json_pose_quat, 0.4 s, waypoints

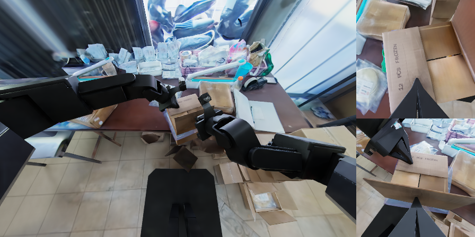R 422 -50 253, 62 38 -69, 52 -85 -1, 0. L 513 31 215, 10 -57 -81, -99 -16 0, 0. Base. Camera 219 23 615, 50 1 -87, 1 -100 0
{"right": {"position": [0.422, -0.050, 0.253], "rotation": [0.110, -0.885, -0.246, -0.379], "gripper": 0.000}, "left": {"position": [0.513, 0.031, 0.215], "rotation": [0.196, 0.725, -0.618, 0.233], "gripper": 0.000}, "base": [0.000, 0.000, 0.000]}

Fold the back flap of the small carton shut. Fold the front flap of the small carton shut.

{"right": {"position": [0.434, -0.045, 0.249], "rotation": [0.103, -0.897, -0.248, -0.352]}, "left": {"position": [0.524, 0.061, 0.248], "rotation": [0.213, 0.720, -0.612, 0.247]}, "base": [0.000, 0.000, -0.001]}
